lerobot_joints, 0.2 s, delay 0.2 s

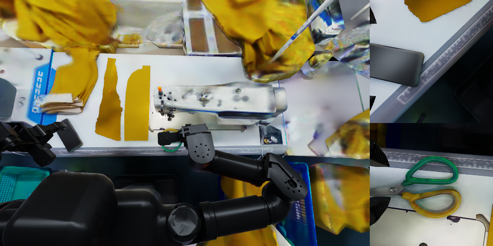R joints 109 -98 -92 -156 8 67 75, 270 -271 60, 3 0 -100, 99 11 3, 45. L joints 64 79 56 -145 -15 0 -75, 280 278 80, 14 -13 -98, -69 70 -19, 94. Camera 153 -199 930, 22 -7 -97, -1 -100 7
{"right_j1.pos": 108.6, "right_j2.pos": -97.7, "right_j3.pos": -92.2, "right_j4.pos": -156.4, "right_j5.pos": 7.8, "right_j6.pos": 67.2, "right_j7.pos": 75.4, "right_grip.pos": 48, "left_j1.pos": 64.3, "left_j2.pos": 78.5, "left_j3.pos": 56.1, "left_j4.pos": -145.1, "left_j5.pos": -14.9, "left_j6.pos": -0.1, "left_j7.pos": -74.8, "left_grip.pos": 100}

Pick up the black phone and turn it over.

{"right_j1.pos": 108.6, "right_j2.pos": -97.7, "right_j3.pos": -92.2, "right_j4.pos": -156.4, "right_j5.pos": 7.8, "right_j6.pos": 67.2, "right_j7.pos": 75.4, "right_grip.pos": 49, "left_j1.pos": 69.1, "left_j2.pos": 87.5, "left_j3.pos": 56.5, "left_j4.pos": -142.7, "left_j5.pos": -20.3, "left_j6.pos": -8.3, "left_j7.pos": -79.6, "left_grip.pos": 100}
